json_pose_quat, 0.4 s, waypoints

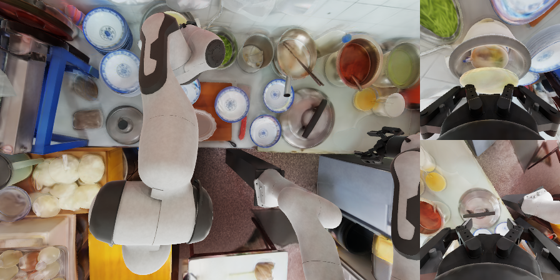R 255 -508 350, -1 0 -100, -82 57 1, 85. L 661 228 219, 50 38 -78, -60 80 1, 59. Camera 318 185 969, -9 -14 -99, 2 -99 14
{"right": {"position": [0.255, -0.508, 0.350], "rotation": [0.003, 0.462, -0.887, -0.002], "gripper": 0.085}, "left": {"position": [0.661, 0.228, 0.219], "rotation": [0.313, -0.298, 0.895, 0.109], "gripper": 0.059}}

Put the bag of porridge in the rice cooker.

{"right": {"rotation": [0.004, 0.462, -0.887, -0.002]}, "left": {"position": [0.672, 0.238, 0.184], "rotation": [0.316, -0.310, 0.890, 0.113], "gripper": 0.020}}
